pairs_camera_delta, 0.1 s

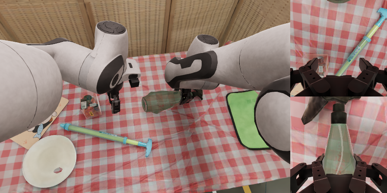R 155 2 859, -14 57 81, 32 80 -50, 51. L -126 20 709, -14 57 81, 31 80 -51, 85. Camera 777, 1 -53 -85

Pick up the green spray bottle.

R: position x=-1 y=+3 z=+6 rotation rx=+0.1 ry=-0.2 rz=+0.1 grip=-40 | L: position x=+0 y=+0 z=+0 grip=+1
